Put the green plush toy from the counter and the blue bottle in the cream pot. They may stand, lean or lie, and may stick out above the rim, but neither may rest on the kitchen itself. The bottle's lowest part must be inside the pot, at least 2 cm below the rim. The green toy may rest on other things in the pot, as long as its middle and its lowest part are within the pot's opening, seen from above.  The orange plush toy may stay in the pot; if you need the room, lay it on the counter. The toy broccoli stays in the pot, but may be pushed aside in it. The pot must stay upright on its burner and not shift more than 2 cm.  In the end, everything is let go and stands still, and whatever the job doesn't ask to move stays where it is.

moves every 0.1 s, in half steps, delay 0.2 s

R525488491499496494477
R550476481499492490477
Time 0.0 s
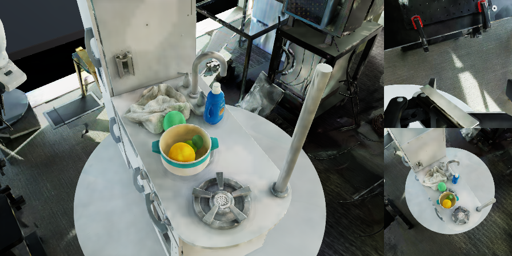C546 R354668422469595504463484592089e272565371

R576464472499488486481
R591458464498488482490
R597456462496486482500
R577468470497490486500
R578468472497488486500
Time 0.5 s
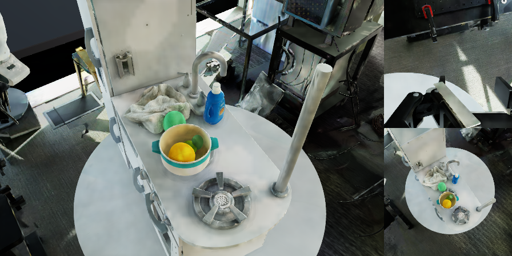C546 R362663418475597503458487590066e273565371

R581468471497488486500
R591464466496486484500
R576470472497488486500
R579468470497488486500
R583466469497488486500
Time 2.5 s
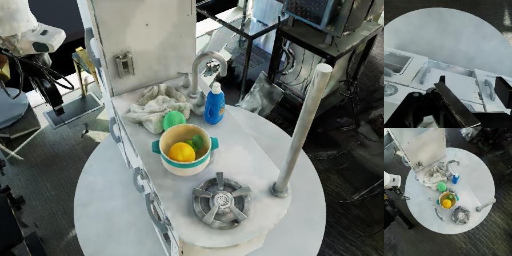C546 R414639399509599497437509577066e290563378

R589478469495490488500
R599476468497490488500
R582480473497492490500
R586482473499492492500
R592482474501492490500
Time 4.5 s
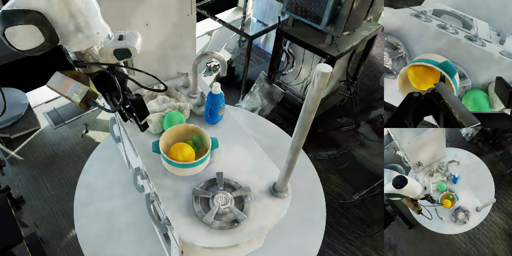C546 R469633378529596495430524567066e330576389

R565502485
R559500490
R551500491
R544500493
R538500496
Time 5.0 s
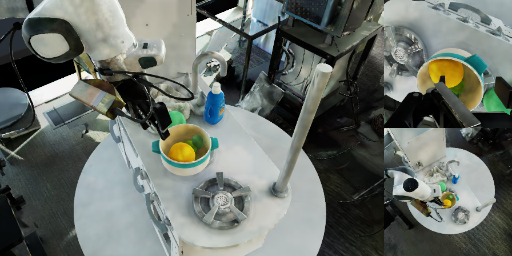C546 R480634373529596494430525567066e342585389

R532500497
R528498497
R526500497
R526500497
R520498500
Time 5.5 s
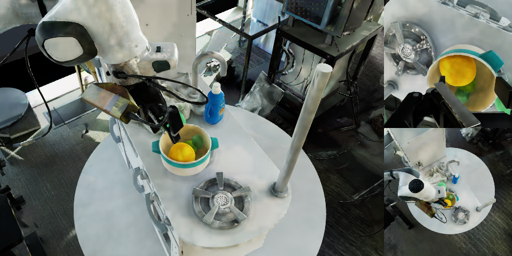C546 R486635371529596494430525567066e349592387

R514498503
R508498503
R505496506504496500500
R503496506504496502500
R501496506504496502500
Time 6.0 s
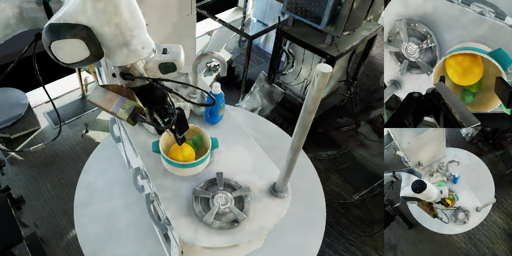C546 R489635370529595494430526567066e352596386

R502498504
hold
hold
hold
hold
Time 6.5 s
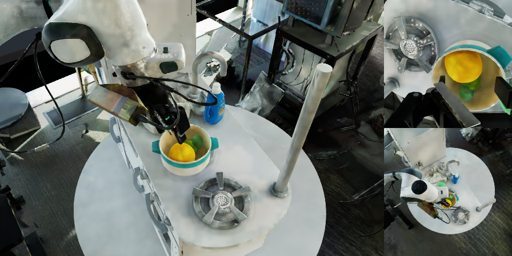C546 R489635371529596496429524566066e353598385

hold
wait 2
R508522501
R521548506
R529568505
R536580502
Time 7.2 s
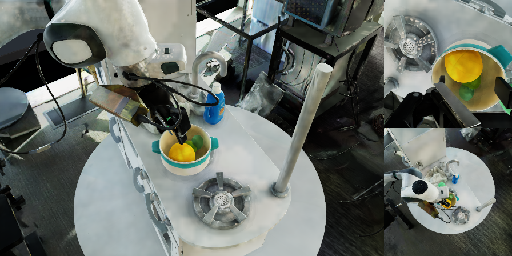C546 R489636372528596496429524566066e354599385

R536566498
R532550497499500494500
R524526498499500494460
R518512498499500494460
R514500501499500494460
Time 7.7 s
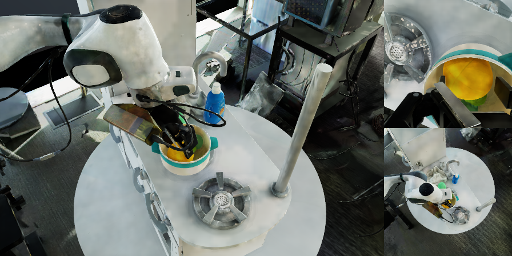C546 R493649372526596496428522566065e357604385

R514500501499500494460
R514500501499500494460
R512500501499500494460
R514476501499500490490
R514454501499498486490
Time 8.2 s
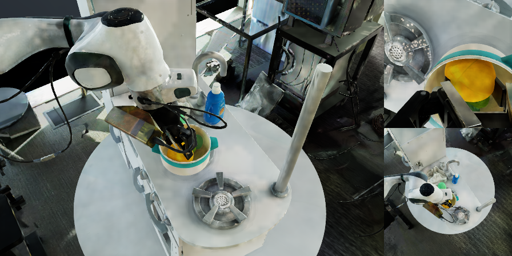C546 R493650372526596496428522566054e357604385

R508416499496498482490
R500384496496496478490
R487400467496498484490
R476434442497500492490
R470472423
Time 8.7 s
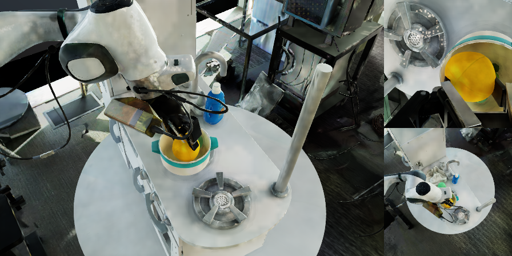C546 R497639371536593496430530565054e356602385

R475498436
R477508448
R480510462500500504490
R481508468
R481504470
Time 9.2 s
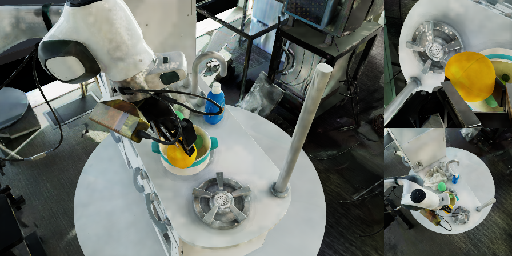C546 R494633360538593494431532565054e354598381

R481504474
R482504480
R482504484
R482504486502498504490
R482502486e492488497
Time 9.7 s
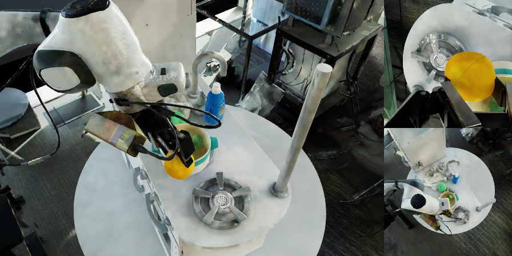C546 R493634354537593494431532565054e354598379

R483502488
R483502492
R483502496
R484502500
R484502500
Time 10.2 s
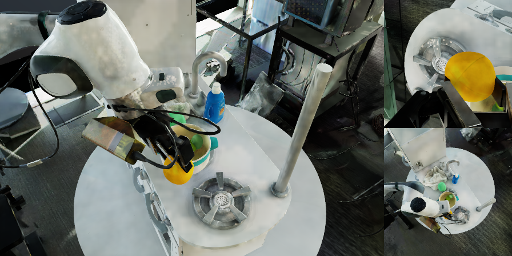C546 R493634351537593495430531565054e354598378

R486502499
R486500501
R488496503
R492496505
R494496505
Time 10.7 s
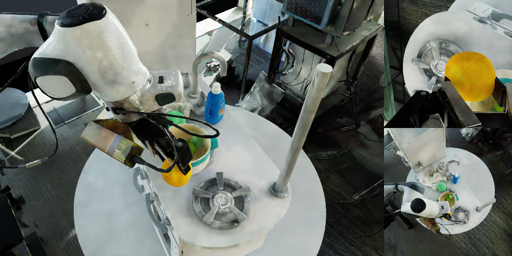C546 R492635351536593495430530565054e353598378

hold
hold
hold
R504502498
R504500498
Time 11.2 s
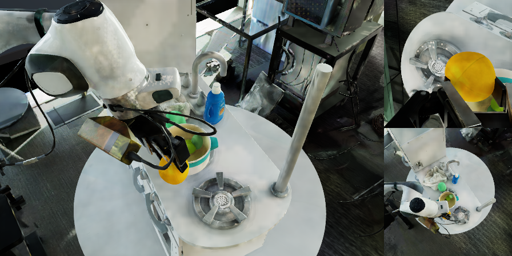C546 R491635351535594496430529565054e352596379

R504500500
R504500500
R504500500
R504500500
R504500500
R504500500
R504500500
R504500500
R504500500
R504500498
R504500498
R506524499
R506550499498502502490
R504578500
R504596500500502504490
R502576500
R500568498
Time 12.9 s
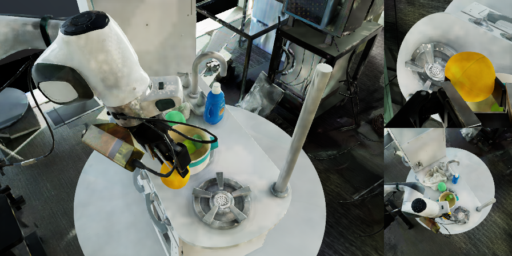C546 R491641352534594496430529565054e352597380

R500558500500500502490
R500550502
R500544504
R502530504500500500520
R500520504500500500520
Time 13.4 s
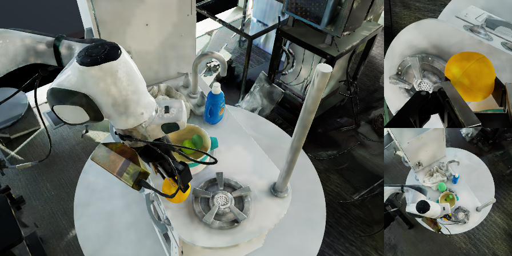C546 R491653351532595495429527565054e353598381

R502512502500500500520
R502506502500500500514
R502506502
R502506502
R496476502502500496500
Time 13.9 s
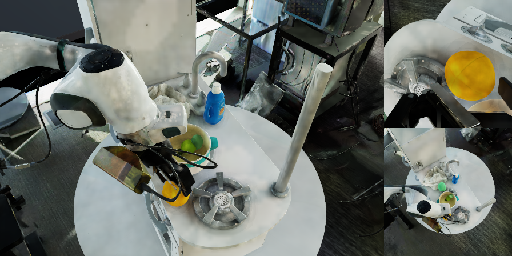C546 R491656352532595495429527565074e353598381

R488446505
R477402510503500492500
R466364518505498489500
R471362553515502486500
R475378587525504487500
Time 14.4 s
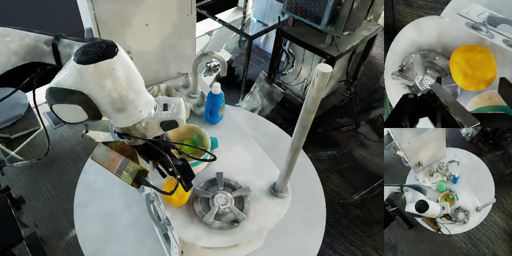C546 R492649352535593495430530565074e352596381

R485428608531508491500
R496470613534510495500
R505498608534512497500
R506506580526510497500
R512504575526512495500
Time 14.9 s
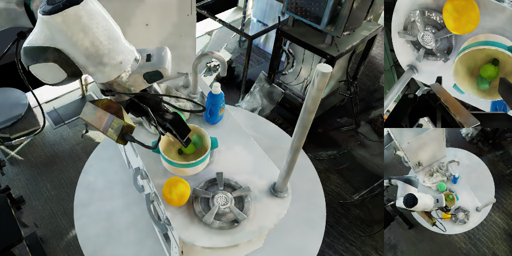C546 R492630367545589507434528570074e346588383

R516498579527512493500
R519496588529512491500
R516496573525510493500
R516498575525512493500
R518496579527512493500
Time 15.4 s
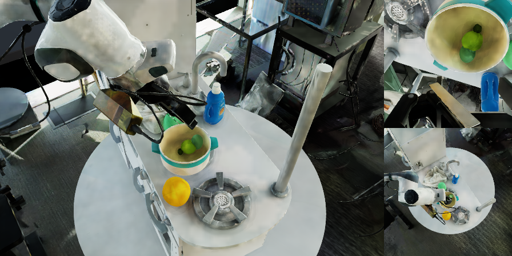C546 R496631382549585518438519576074e346589386

R521498586529512493500
R516498575524510496500
R517500565522510496500
R516498555520510496500
R515500549520508496500
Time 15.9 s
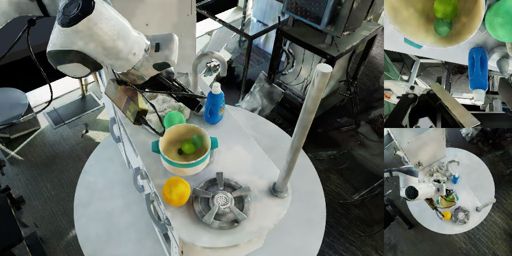C546 R500630397554579528443510581074e346589388

R514500543516508496500
R512500537514508497500
R511500531512506499500
R509500527512506499500
R508500523510506499500
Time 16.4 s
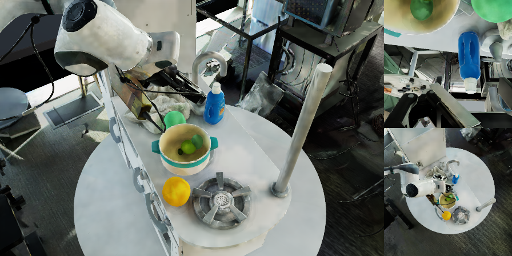C546 R502630405557575533445505584074e346589390

R508498523510506499500
R509500525510506499500
R506500521510504499500
R506500516508504499500
R503500510506504499500
